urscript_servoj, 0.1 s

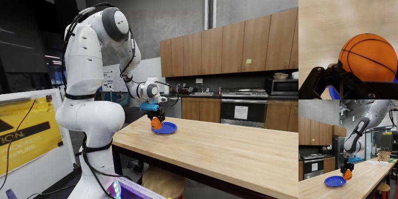R joints 10 4 -12 -142 1 149 7, 486 -17 112, 2 -1 -100, 16 99 0, 76. Camera -245 -382 477, 85 48 -21, 47 -88 -9
servoj([0.1757, 0.0770, -0.2097, -2.4705, 0.0114, 2.6073, 0.1135])
rq_move(37)

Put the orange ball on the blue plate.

servoj([0.1699, 0.2242, -0.1926, -2.2753, 0.0643, 2.5334, 0.0689])
rq_move(150)
